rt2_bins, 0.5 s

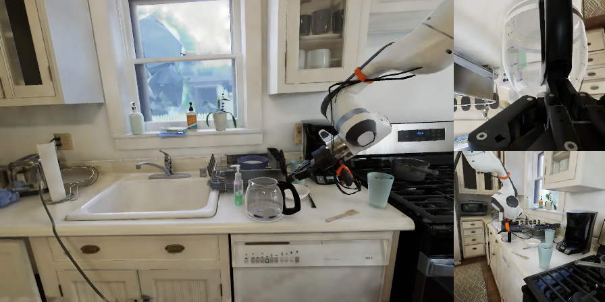R 608 109 156, 59 53 -61, -65 76 3, 13. Camera 49 677 453, 85 -47 -23, -49 -87 -4

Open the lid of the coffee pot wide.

0 125 125 124 164 88 125 255
